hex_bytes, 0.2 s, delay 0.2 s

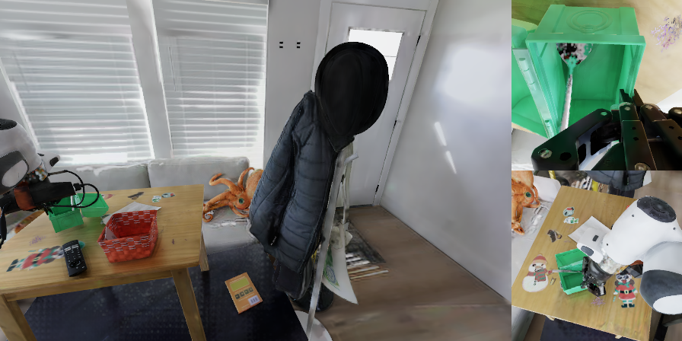R -687 403 580, -29 90 32, -70 3 -72, 3. Camera 478, 1 39 92, 100 -1 0

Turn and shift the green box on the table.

815822822800800800FEA
